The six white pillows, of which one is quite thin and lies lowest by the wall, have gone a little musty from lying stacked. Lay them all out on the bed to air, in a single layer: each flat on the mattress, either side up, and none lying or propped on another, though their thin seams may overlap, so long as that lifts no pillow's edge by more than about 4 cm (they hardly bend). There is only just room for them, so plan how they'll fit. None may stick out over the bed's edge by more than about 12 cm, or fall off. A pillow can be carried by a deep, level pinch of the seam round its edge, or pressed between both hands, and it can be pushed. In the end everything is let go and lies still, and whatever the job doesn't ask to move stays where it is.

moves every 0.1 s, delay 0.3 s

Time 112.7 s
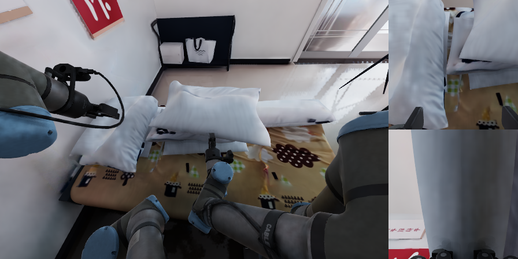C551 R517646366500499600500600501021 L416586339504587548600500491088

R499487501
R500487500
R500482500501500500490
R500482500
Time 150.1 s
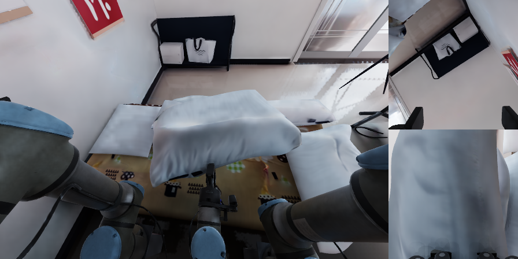C551 R515631314517501599511599497023 L331577352529522593422449536088

R514502487500505500490
R509501493500503500490
R505501497
hold
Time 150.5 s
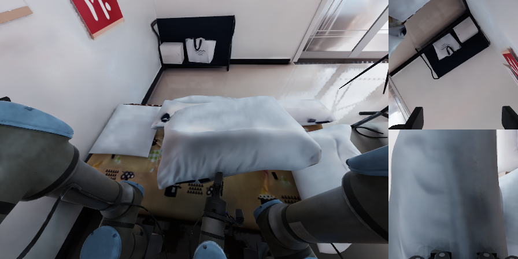C551 R524633306528501596511599496023 L331577352529522593422449536088

hold
hold
hold
R499503498
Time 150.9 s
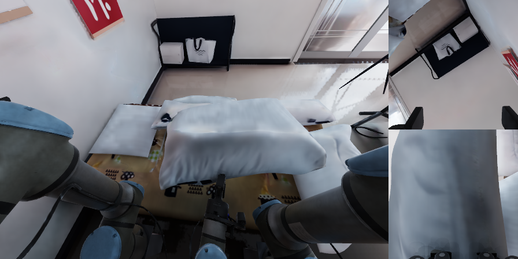C551 R525633305529501596511599496023 L331577352529522593422449536088

R495513492
R491528484502501500490
R490542476
R492552471504501500490
R497557468503501501490
R503559469505501501490
R509557473504501501490
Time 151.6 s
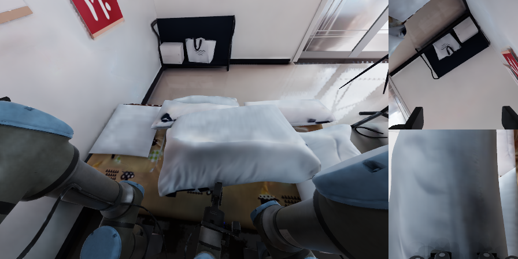C551 R522644299530499596510599498023 L331577352529522593422449536088

R514552478505500501490
R516543483504500501490
R515532488503500501490
R510519494
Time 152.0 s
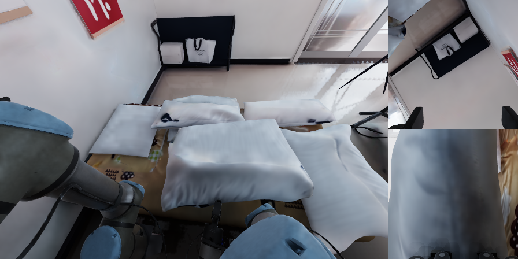C551 R523665288531494595509600503023 L331577352529522593422449536088

R505508498
R502502500
hold
hold
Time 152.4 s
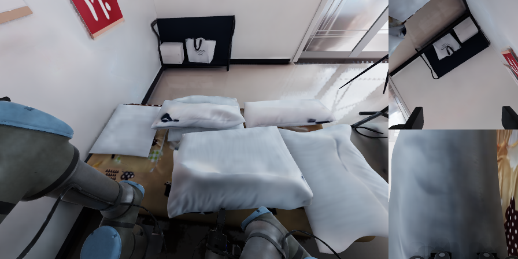C551 R527676284531492595508600506023 L331577352529522593422449536088

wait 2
R499505498
R499511496500501501490
R498516494
R498516494500501502490
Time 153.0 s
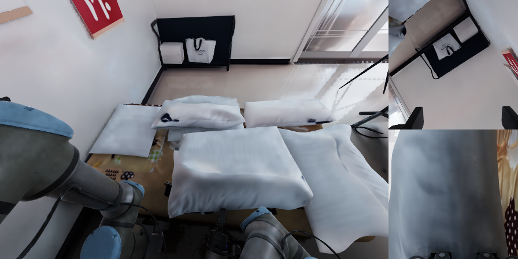C551 R528676284531492595508600506023 L331577352529522593422449536088

R498516494499501501490
R498515495
R498515495499501501490
R498515495
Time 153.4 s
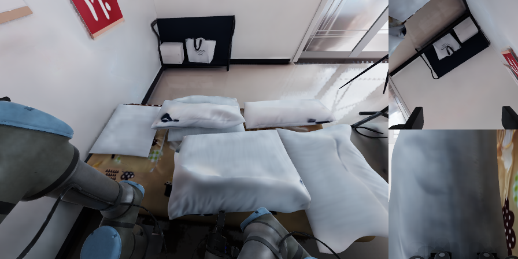C551 R527682282532492594506600506023 L331577352529522593422449536088

R498516494499501502490
R498516494
R498516494499502502490
R498515494
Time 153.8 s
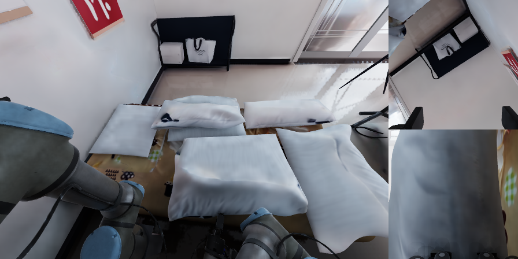C551 R527687280533494594505600505023 L331577352529522593422449536088

R498515494
R498515495499501501490
R498516495
R498516494499501502490
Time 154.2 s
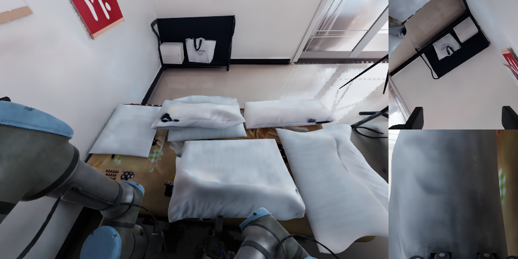C551 R526693278535495594504600504023 L331577352529522593422449536088

R498515494
R498515494499501502490
R500515499
R502515504
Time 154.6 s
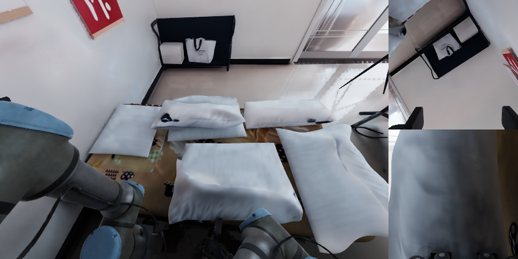C551 R525699276536497593502600503023 L331577352529522593422449536088

R502513506
R501507503500500500540
R500503501500500500540
R499501500500500500540
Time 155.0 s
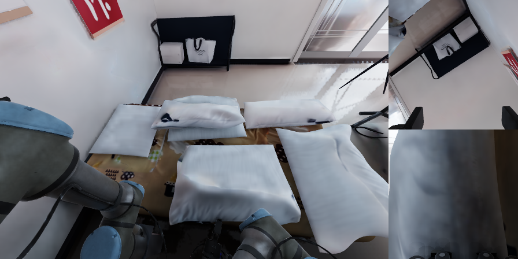C551 R526703276537498593501600502023 L331577352529522593422449536088

R499501500500500500540
R499500500500500500540
R500500500500500501528
R500500500500500501514
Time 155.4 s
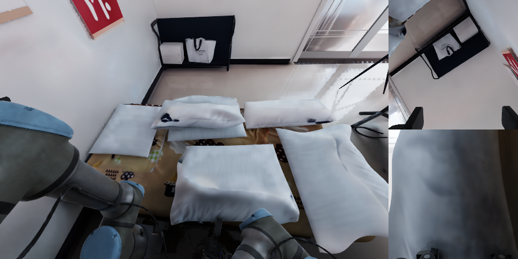C551 R526704277537497593501600502053 L331577352529522593422449536088

hold
hold
hold
hold
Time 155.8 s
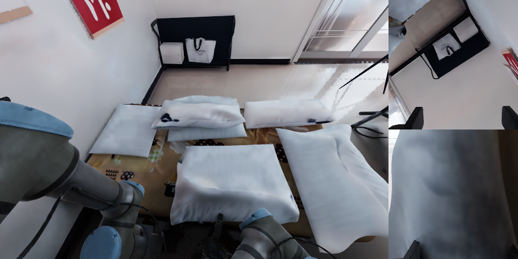C551 R526704277537497593501600503087 L331577352529522593422449536088

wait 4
R498500494
R495500489
R493500484
R494500484
R494499484
R494499486
R494500487
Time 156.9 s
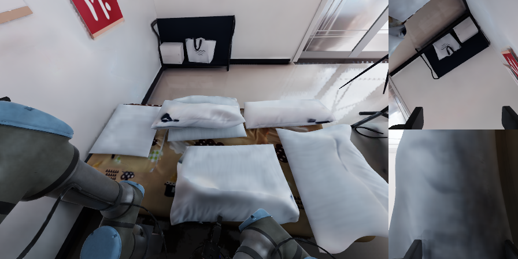C551 R524704273537498593500600502087 L331577352529522593422449536088

R496500489
R497495490
R497489492
R496486492
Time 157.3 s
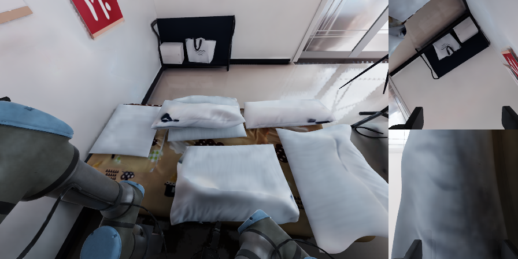C551 R522704267537498593500600502087 L331577352529522593422449536088

R497486492
R497486491
R497486491
R498489494
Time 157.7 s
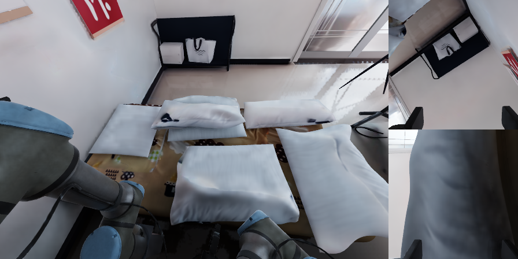C551 R521700265537498593500600502087 L331577352529522593422449536088

R499495496
hold
hold
hold
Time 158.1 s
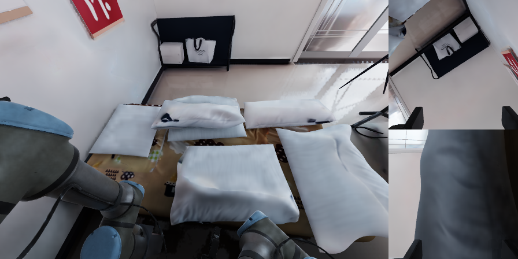C551 R520696262537498593500600502087 L331577352529522593422449536088

hold
L502501504500500498500
L510502516501499492500
L522504534503499484500
L536507551504500475500
L549510563503501467500
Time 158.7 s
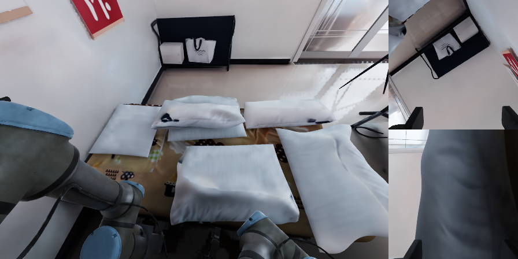C551 R520696262537498593500600502087 L332577353529522593421450536088

L561516571500501460500
L573522574498501454500
L584530572495501450500
L593538566491502447500
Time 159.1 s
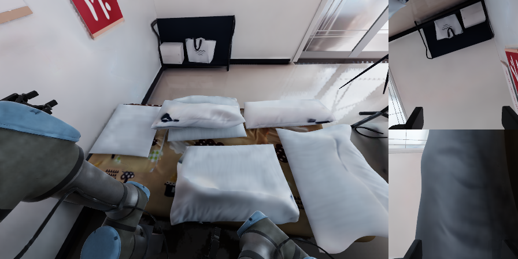C551 R520696262537498593500600502087 L346580371534508594409477535088

L600547557487502447500
L604556546483502448500
L606563532481501451500
L604567519479500455500
